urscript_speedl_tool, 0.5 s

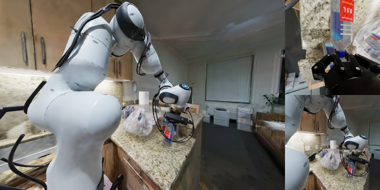R 234 272 646, -3 85 53, -90 -25 35, 31. Camera 422, 0 6 100, 100 1 0

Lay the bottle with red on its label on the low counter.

speedl(in_tool([0.124, 0.086, 0.117, 0.01, 0.98, 0.40]), a=5)
rq_move(167)
